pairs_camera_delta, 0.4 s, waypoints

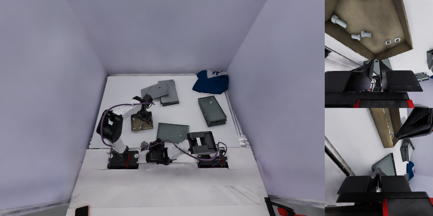R -33 232 957, -36 -45 82, 30 -88 -36, 0. L -103 105 983, -1 51 86, 44 -77 46, 18. Camera 969, 0 -50 -87

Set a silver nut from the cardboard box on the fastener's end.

R: position x=-2 y=+1 z=-1 rotation rx=-1.0 ry=-0.6 rz=-0.2 | L: position x=+169 y=+35 z=-46 rotation rx=+0.2 ry=+5.8 rz=+10.5 grip=-18
